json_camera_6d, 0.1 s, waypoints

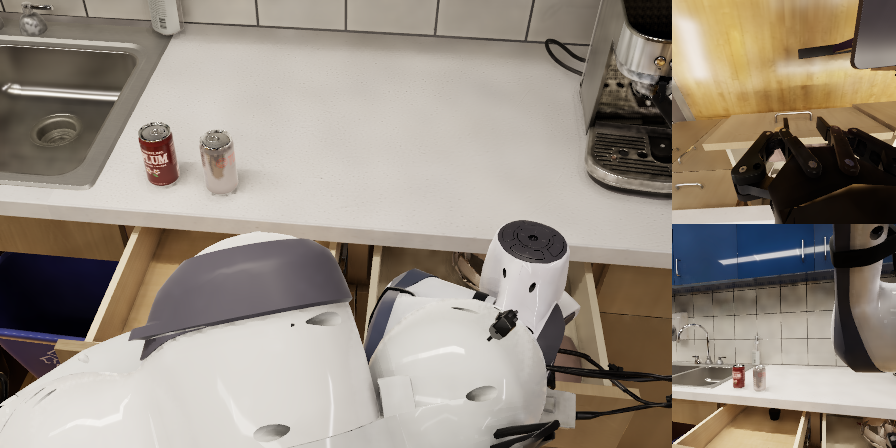R 206 243 999, 3 66 75, -99 -10 13, 50. Camera 1062, 0 -71 -70
{"arm": {"position": [0.206, 0.243, 0.999], "rotation": [-0.161, 0.741, -0.651, -0.986, -0.101, 0.130], "gripper": 0.050}}

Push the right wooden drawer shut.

{"arm": {"position": [0.210, 0.249, 0.994], "rotation": [-0.119, 0.754, -0.646, -0.993, -0.085, 0.084], "gripper": 0.049}}
